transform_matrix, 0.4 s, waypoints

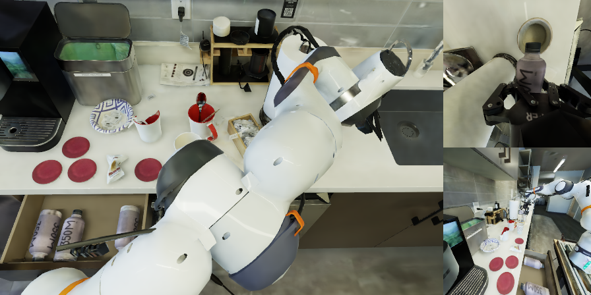R 593 -495 349, 28 20 -94, -95 20 -24, 63. Camera 13 -203 1047, 56 -3 -82, 2 -100 5
matrix: -0.140 -0.950 0.278 0.593 -0.960 0.199 0.196 -0.495 -0.242 -0.239 -0.940 0.349; gripper: 0.063

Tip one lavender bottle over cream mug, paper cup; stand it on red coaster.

matrix: -0.141 -0.951 0.276 0.591 -0.960 0.200 0.196 -0.495 -0.241 -0.237 -0.941 0.349; gripper: 0.023
